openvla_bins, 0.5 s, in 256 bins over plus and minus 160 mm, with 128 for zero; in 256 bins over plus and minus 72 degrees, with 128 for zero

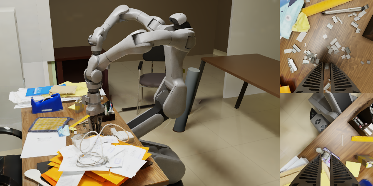R -291 -38 2149, 0 94 35, -40 32 -86, 26. L -252 218 1746, 0 94 34, 70 -25 67, 19. Base. Camera 818, 0 -94 -34

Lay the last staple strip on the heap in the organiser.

128 128 128 128 128 128 59 127 129 128 128 128 128 18 128 128 128
